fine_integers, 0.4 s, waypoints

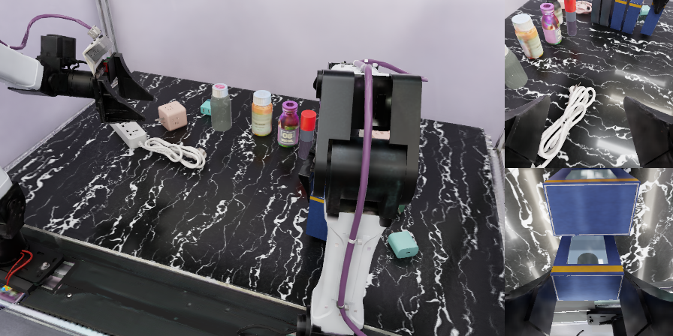R 288 -224 108, 19 0 -98, -5 -100 -1, 62. L 347 217 177, 38 -92 -10, -92 -39 3, 86. Camera -305 -324 651, 72 31 -63, 40 -92 0
28802,-22414,10816,-31236,730,-3029,6178,34746,21720,17711,15866,-10244,14128,8574

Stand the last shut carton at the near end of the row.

29720,-22541,11044,-31409,961,-3056,5594,34746,21719,17694,15883,-10225,14108,8640
